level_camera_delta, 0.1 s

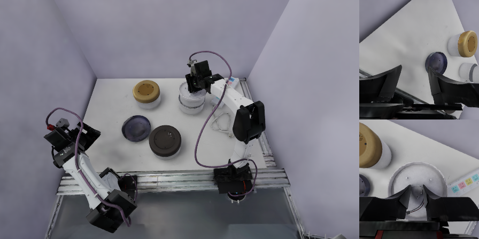R 82 677 621, -32 67 67, 91 1 42, 36. L -423 695 303, -26 65 71, 68 -40 61, 78. Camera 857, 1 86 51, 100 -2 0

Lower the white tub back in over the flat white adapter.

R500494508509501502464 L500500500500500500501
